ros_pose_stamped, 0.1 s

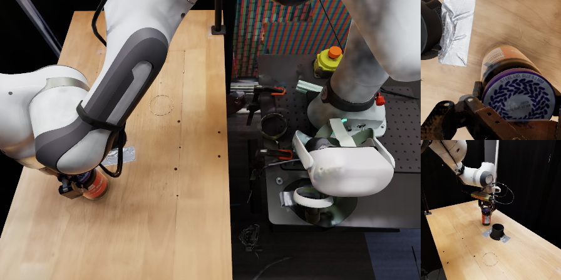R 666 263 94, 0 -1 -100, -43 90 -1, 71. Camera 326 463 725, 4 -45 -89, -100 -7 -1
pose: {position: {x: 0.6664, y: 0.2633, z: 0.0943}, orientation: {x: 0.219, y: -0.976, z: 0.003, w: 0.001}}
gripper: {position: 0.0712}

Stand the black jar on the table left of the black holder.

pose: {position: {x: 0.6665, y: 0.2634, z: 0.0943}, orientation: {x: 0.219, y: -0.976, z: 0.004, w: 0.000}}
gripper: {position: 0.0369}
